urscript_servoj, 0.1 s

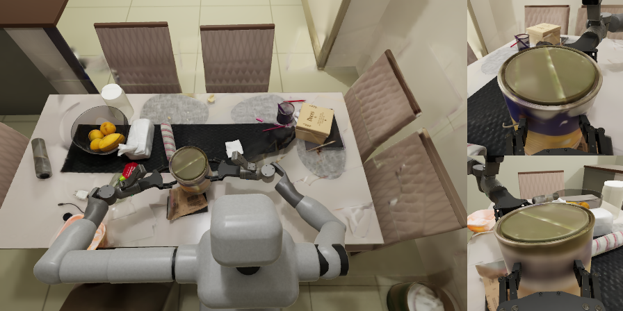R joints 29 25 -50 -89 34 4 37, 409 131 198, 16 98 -8, 99 -16 1, 71. L joints -26 92 61 -92 -77 -28 -56, 383 292 198, 43 -87 -24, -90 -44 -1, 71. Camera -87 35 1220, 48 -1 -88, -2 -100 0
servoj([0.5121, 0.4322, -0.8803, -1.5542, 0.5976, 0.0768, 0.6442]) # right
rq_move(6) # right
servoj([-0.4552, 1.5990, 1.0643, -1.6092, -1.3387, -0.4815, -0.9719]) # left
rq_move(6) # left

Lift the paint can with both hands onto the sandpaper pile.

servoj([0.4940, 0.4078, -0.9083, -1.6195, 0.5870, 0.0798, 0.6322]) # right
rq_move(21) # right
servoj([-0.4427, 1.6300, 1.0813, -1.6641, -1.3615, -0.5396, -0.9883]) # left
rq_move(22) # left
